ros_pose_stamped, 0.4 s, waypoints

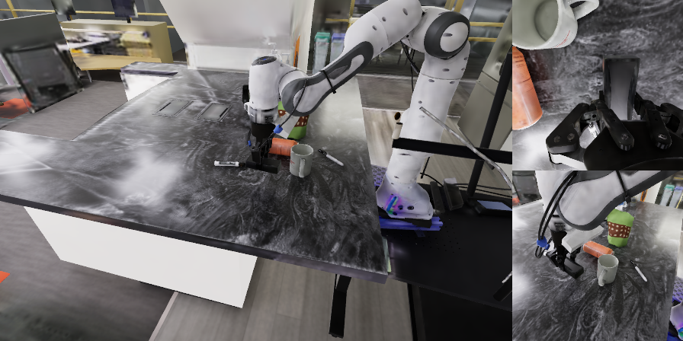R 488 241 79, 0 0 -100, 2 100 0, 47. Camera 227 989 622, 29 -75 -59, -94 -35 0
pose: {position: {x: 0.4876, y: 0.2410, z: 0.0786}, orientation: {x: 0.012, y: 1.000, z: 0.001, w: 0.002}}
gripper: {position: 0.0468}

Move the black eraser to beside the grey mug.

pose: {position: {x: 0.3498, y: 0.2735, z: 0.0822}, orientation: {x: 0.011, y: 1.000, z: 0.001, w: 0.003}}
gripper: {position: 0.0068}
